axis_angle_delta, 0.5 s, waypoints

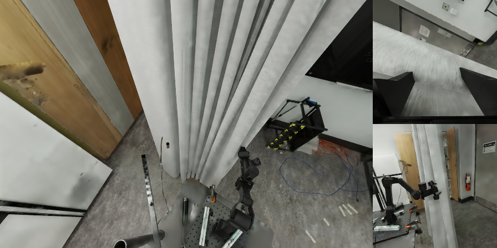R 477 90 198, 89 46 -3, 15 -36 -92, 86. Camera -38 193 1127, 43 28 -86, 54 -84 0

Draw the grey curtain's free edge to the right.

position: 0.4 -0.3 0.0; rotation: 0.84 0.50 -0.22 3.3; gripper: 6.0
